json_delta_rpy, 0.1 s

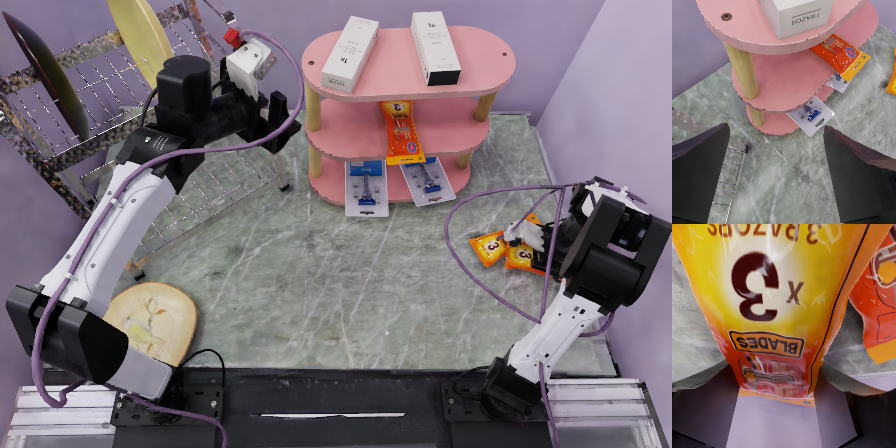R 286 -500 14, 1 9 -100, 98 -20 -1, 55. L 401 90 373, 69 -67 -27, -70 -72 1, 79. Camera -176 11 958, 52 -2 -85, -2 -100 1

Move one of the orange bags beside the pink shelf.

{"right": {"position": {"x": 0.2, "y": -0.2, "z": 11.1}, "grip": 0.17}}
